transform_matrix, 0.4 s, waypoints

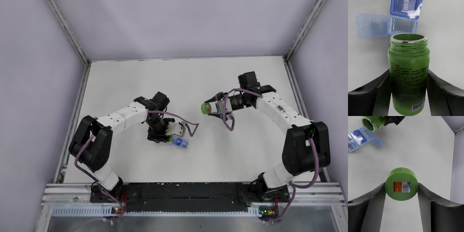R 307 -89 178, -3 93 -38, 75 27 60, 48. L 240 120 53, -8 -31 -95, -98 22 1, 49. Camera -170 15 955, 49 4 -87, 0 -100 -4
right matrix: -0.658 0.752 -0.033 0.307 0.264 0.271 0.926 -0.089 0.706 0.600 -0.377 0.178; gripper: 0.048
left matrix: -0.204 -0.976 -0.079 0.240 -0.925 0.219 -0.311 0.120 0.320 0.010 -0.947 0.053; gripper: 0.049

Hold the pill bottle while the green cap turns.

right matrix: -0.658 0.752 -0.034 0.307 0.262 0.271 0.926 -0.089 0.706 0.601 -0.375 0.178; gripper: 0.005
left matrix: -0.191 -0.981 -0.024 0.249 -0.972 0.192 -0.135 0.123 0.137 -0.003 -0.990 0.059; gripper: 0.004
